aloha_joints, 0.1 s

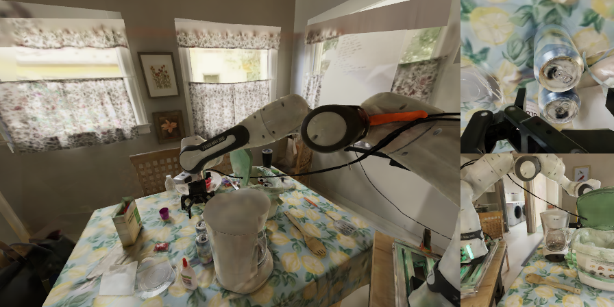R joints 0 58 17 -63 -4 110 -125, 708 176 165, -19 16 -97, -66 -75 1, 84. Camera 221 478 662, 64 -68 -36, -74 -67 -7
[0.001, 1.004, 0.302, -1.099, -0.074, 1.926, -2.181, 0.96]

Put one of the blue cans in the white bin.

[0.000, 1.005, 0.302, -1.104, -0.073, 1.933, -2.182, 0.95]
